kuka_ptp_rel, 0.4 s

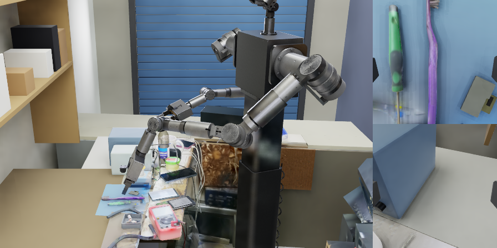R joints 61 -72 -77 -120 27 24 -8, 369 -418 153, 93 1 -37, 2 -100 2, 80. L joints -132 -104 148 -50 -13 66 -39, 675 73 62, 41 -12 -91, -29 -96 0, 80. Camera 990 1676 927, -32 -88 -34, -94 34 0

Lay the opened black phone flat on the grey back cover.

L: PTP_REL {A1 2.54, A2 2.40, A3 0.00, A4 -7.09, A5 -0.15, A6 5.83, A7 -4.57}
